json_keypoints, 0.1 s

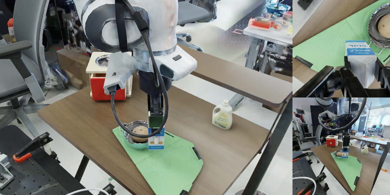R 521 -106 129, 2 -1 -100, 70 72 1, 37. Camera 132 -454 568, 59 58 -57, 70 -72 0
{"arm": {"points": [518.0, -105.0, 249.3, 501.2, -126.0, 128.9, 540.7, -85.2, 129.7]}}

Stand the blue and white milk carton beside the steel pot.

{"arm": {"points": [526.5, -130.7, 235.3, 519.5, -138.5, 115.3, 533.3, -123.7, 115.2]}}
